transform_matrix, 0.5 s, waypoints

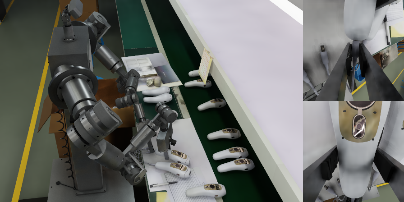R 388 -212 57, 13 -6 -99, -38 -92 0, 51. L 307 -175 59, 22 -58 -78, -25 -81 53, 10. Camera 103 -1553 1337, 12 82 -56, 99 -14 0
right matrix: 0.914 -0.384 0.132 0.388 -0.379 -0.923 -0.060 -0.212 0.145 0.004 -0.989 0.057; gripper: 0.051
left matrix: 0.943 -0.247 0.222 0.307 -0.076 -0.812 -0.579 -0.175 0.323 0.529 -0.785 0.059; gripper: 0.010

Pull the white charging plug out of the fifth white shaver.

right matrix: 0.915 -0.382 0.131 0.388 -0.378 -0.924 -0.059 -0.212 0.144 0.004 -0.990 0.057; gripper: 0.010
left matrix: 0.945 -0.238 0.222 0.298 -0.073 -0.820 -0.568 -0.171 0.318 0.521 -0.792 0.061; gripper: 0.000
